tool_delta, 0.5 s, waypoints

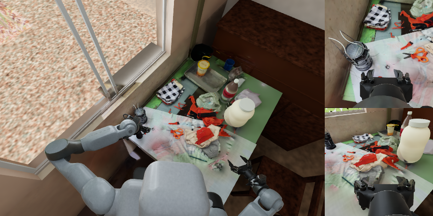R 473 1142 221, -24 59 77, 96 1 29, 89. L -109 1180 453, 28 87 41, 86 -3 -52, 67. Camera 1305, 1 89 46, 100 -1 0

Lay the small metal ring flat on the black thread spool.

L487525556507479493501
